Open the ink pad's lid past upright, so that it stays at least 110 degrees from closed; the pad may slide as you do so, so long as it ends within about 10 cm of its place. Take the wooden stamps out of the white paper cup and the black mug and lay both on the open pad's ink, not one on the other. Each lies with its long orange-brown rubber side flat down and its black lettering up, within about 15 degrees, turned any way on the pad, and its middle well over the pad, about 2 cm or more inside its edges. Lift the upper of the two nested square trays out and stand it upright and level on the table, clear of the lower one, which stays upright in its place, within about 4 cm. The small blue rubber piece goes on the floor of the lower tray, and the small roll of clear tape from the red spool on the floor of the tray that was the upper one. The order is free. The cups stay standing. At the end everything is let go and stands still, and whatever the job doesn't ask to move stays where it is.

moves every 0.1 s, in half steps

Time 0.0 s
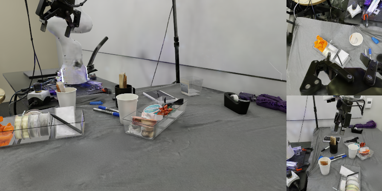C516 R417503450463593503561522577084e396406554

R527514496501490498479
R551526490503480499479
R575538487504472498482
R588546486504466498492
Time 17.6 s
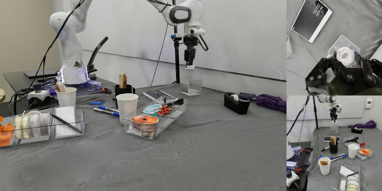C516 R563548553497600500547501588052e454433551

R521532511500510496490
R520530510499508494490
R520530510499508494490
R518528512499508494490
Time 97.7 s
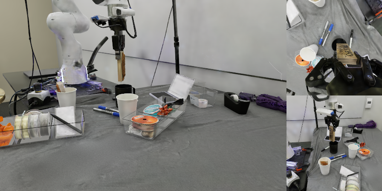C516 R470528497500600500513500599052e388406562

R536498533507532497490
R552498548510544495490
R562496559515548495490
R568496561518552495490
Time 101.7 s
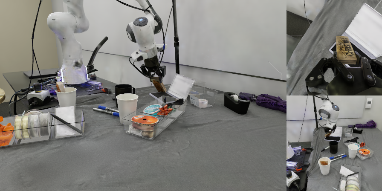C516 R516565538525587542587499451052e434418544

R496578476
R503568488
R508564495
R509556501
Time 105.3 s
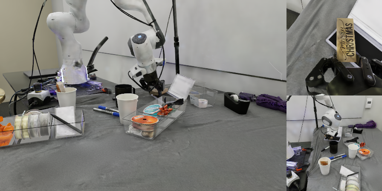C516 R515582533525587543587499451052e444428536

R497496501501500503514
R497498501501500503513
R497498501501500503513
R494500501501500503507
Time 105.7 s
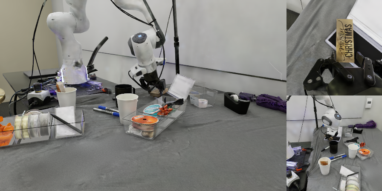C516 R516581533525587543587499451065e443427537

R488456490
R481412478
R476374475501498503519
R471350479501500503518
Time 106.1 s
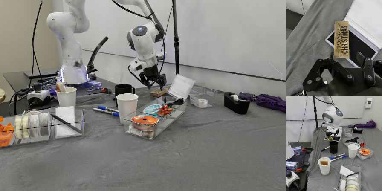C516 R515571529525587543587500451073e438422539

R448378478495502508516
R425414475490504515507
R408454473487504520500
R401478469486506525500
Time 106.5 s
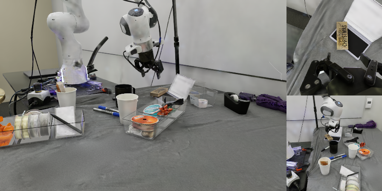C516 R507557524521591537585502448084e426414546

R403488466485506526500
R405488462484508525500
R408486462483508522500
R411484461481508521500
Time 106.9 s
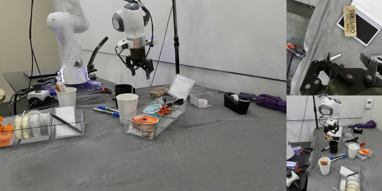C516 R493556518510595529582508444084e419411548

R412482460481508521500
R413482458480508520500
R412482455480508520500
R411482454480508520500
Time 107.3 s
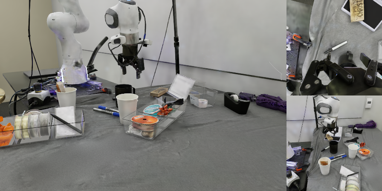C516 R481554511501598519579511439084e412408551

R409482453480508520500
R409480453480508520500
R409480453480508520500
R409478453480508520500
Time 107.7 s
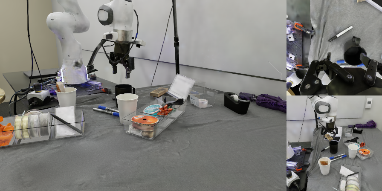C516 R469552505492599508574512434084e406407553

R409478453480508520500
R409478453480508520500
R410478451480508520500
R408480450478506519500
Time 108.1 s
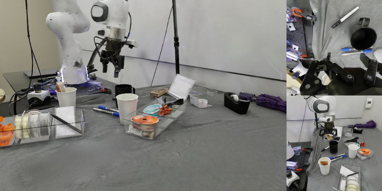C516 R456550498482598499569512429084e401406555

R409480448477506521500
R410480451477506521500
R410478451477508521500
R413478451475506520500
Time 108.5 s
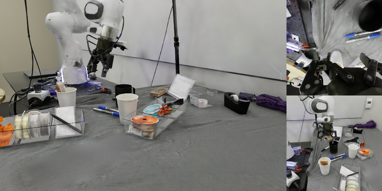C516 R443548491473596489565510424084e397406558

R413476451475506520500
R413476451475506520500
R413476451475506520500
R415478452476506518500
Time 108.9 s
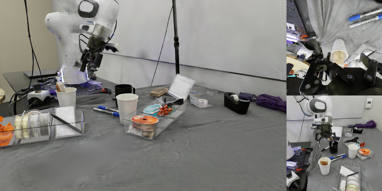C516 R431546484464591479560506420084e394405560

R439482465483502515500
R445484467484502514500
R450484467484500514500
R450486467484500514500
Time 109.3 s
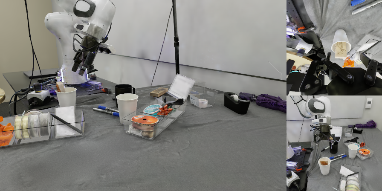C516 R423544479458587473557502418084e393405561

R460488474488500511500
R466496478492498509500
R473500480495498508500
R474504481496496507500
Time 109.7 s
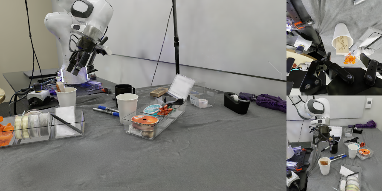C516 R418544477456584470556500417084e393405562

R479508481497496505500
R481510481497496505500
R484514480498496503500
R486516481
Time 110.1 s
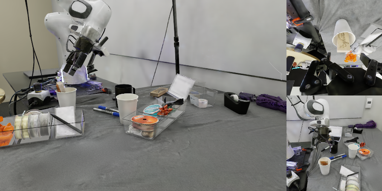C516 R414544476454583468556499417084e393405561

R490518482
R495518485
R499516487
R503514488
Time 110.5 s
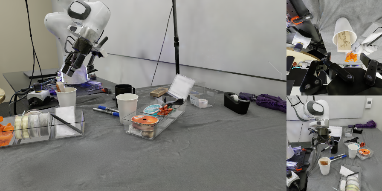C516 R413545475453582468555499417084e394405561

R503512488
R503510488
R502510489
R504506491
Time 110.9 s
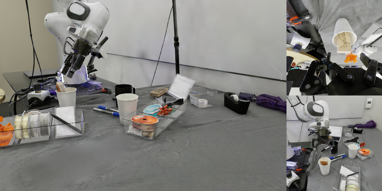C516 R413546475454583468556499417084e394405560

R505502492
R505498492
R503496495
R502496497
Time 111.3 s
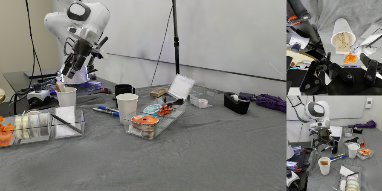C516 R414546474454583468557500418084e395406558

hold
hold
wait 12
R485520493498504503500
R471540482497506505500
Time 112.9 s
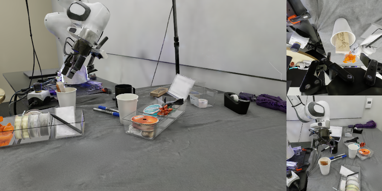C516 R413547473454583468557500418084e396406557

R468548479497506505500
R473554475497504505500
R483552475
R489550474
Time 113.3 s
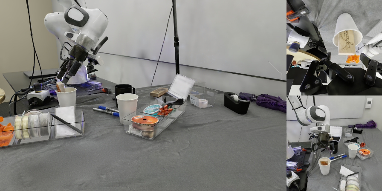C516 R408552472450580468555502417084e399406551

R494544477498500496460
R496536481499500494460
R501528484499500494460
R503520488497500493460
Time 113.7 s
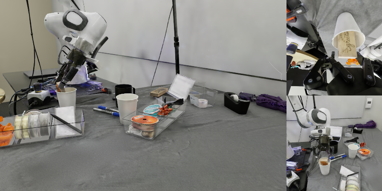C516 R406555470449580469555502417058e401407547

R507516490497500493467
R505514492497500493476
R505514492497500493478
R505514492497500493478
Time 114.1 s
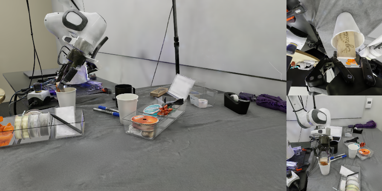C516 R406555470450580468555502417051e401407546

R506514494498500496478
R506514494
R506496502
R508480510
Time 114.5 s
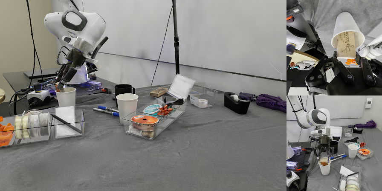C516 R406555469450580468555501417051e401407547

R507462514
R506446520
R505402522
R499364523
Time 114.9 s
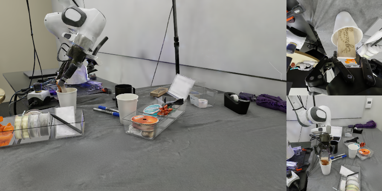C516 R408550468452582468554499416051e398406552

R494332524
R493316529
R492362535
R491414540
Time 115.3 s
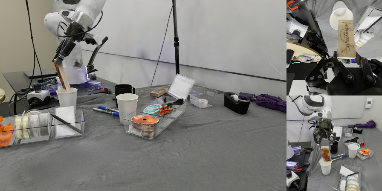C516 R408528467452581466554497416051e388406570

R488462540
R489488538507498504490
R493496533507498504490
R493494529507500504490
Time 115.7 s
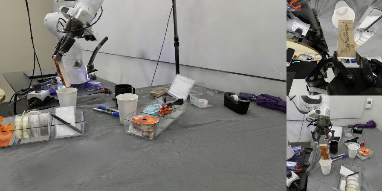C516 R407526469452581467555498416051e385407575

R496492521
R497490515
R497492508
R498496503
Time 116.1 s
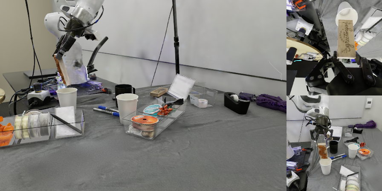C516 R407525472451581468555500417051e384407577

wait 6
R502502497
hold
hold
hold
hold
hold
R502500497
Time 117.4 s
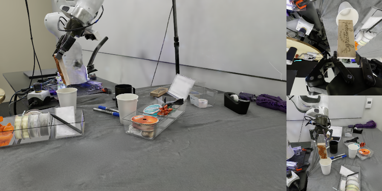C516 R407525472451581468555500417051e384407578

R502500497
R502498497
R502498497
hold
hold
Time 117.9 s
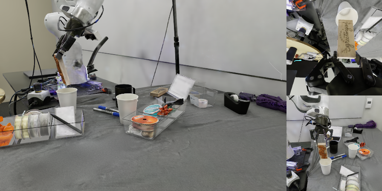C516 R407525472451581468555500417051e384407577

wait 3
R527494510502498497490
R554486520506496494490
R576480530509492494490
R584476536510490495490
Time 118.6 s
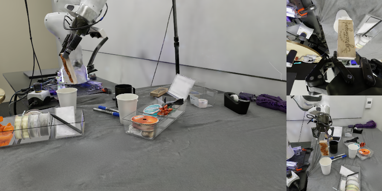C516 R415524474455584469556500417051e384407577

R586478537512488496490
R583482537512488496490
R581486536512490496490
R580490535514490497490
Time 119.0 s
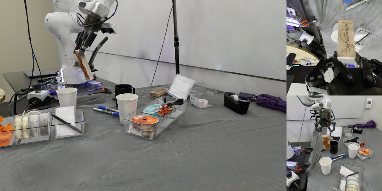C516 R429522480460587471560501420051e384407576

R581492536514490497490
R583494534514490497490
R583496534514490497490
R584498533513490499490
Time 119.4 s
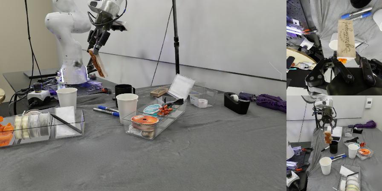C516 R443521486465590474563503423051e386407574

R582498532513490499490
R584498533511490498490
R584498533512490496490
R584496533512490496490
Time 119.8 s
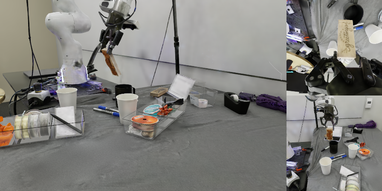C516 R457522492469592477567504426051e391406570

R585496531512490496490
R583496530512490496490
R585496531512490496490
R585498531512490496490
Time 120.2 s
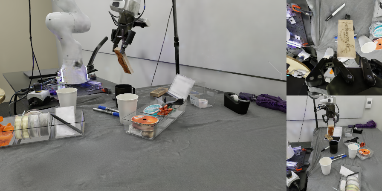C516 R470521497474595481570504429051e395406566

R586498529512490496490
R586498529512490496490
R586498529512490496490
R587498528510490495490
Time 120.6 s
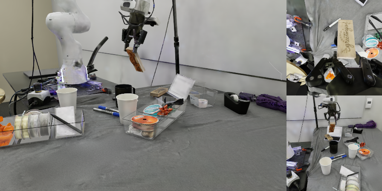C516 R484521503479597484574505432051e401406563

R589500529510490495490
R589502529510490495490
R590506527510488495490
R590512527510488492490
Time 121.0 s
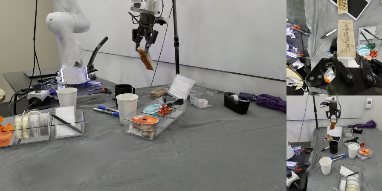C516 R497522509483598488577505436051e407407559

R589520524510488492490
R590530523511488490490
R587542521509488489490
R583552518509488489490
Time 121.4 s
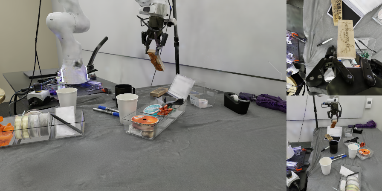C516 R509526514488599492580505440051e415408555

R575564517509488489490
R567572515509488489490
R559580512509488489490
R552584508508488488490
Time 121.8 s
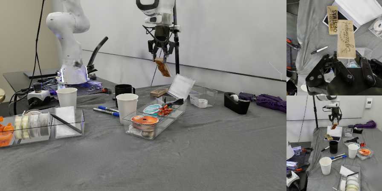C516 R518537517493600496583503445051e423412549

R548586507508488488490
R546586506508488488490
R539588506505490492490
R532590502504492493490
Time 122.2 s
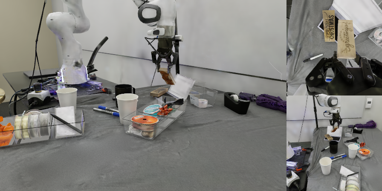C516 R524550520498600500585502448051e431416544

R523584498500494496490
R515576491498494496490
R505564477497496498490
R497556467494496498490
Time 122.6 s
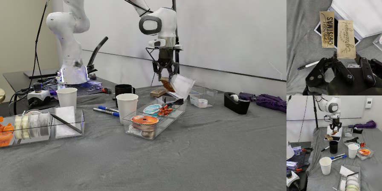C516 R526562521499600503586502449051e437421540

R491552456494496498490
R487550451494496498490
R485550450494496498490
R486554452494496498490
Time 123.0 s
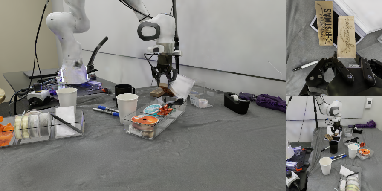C516 R524568516499600502586502448051e440425537

R485560457494496498490
R487562461494494498490
R491550470496494500490
R493544474496494500490
